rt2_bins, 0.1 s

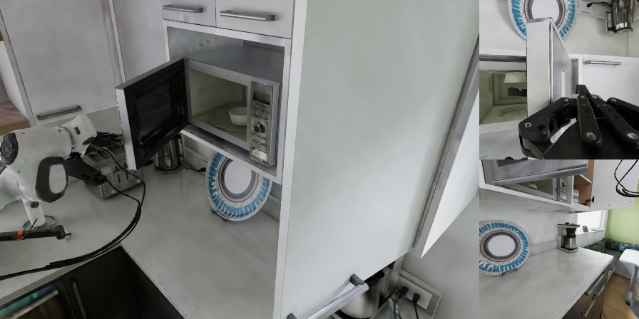R 396 359 613, 89 33 -32, -35 94 2, 0. Camera 21 -594 1058, 59 65 -48, 74 -67 0

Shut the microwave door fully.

0 132 120 128 128 129 126 255
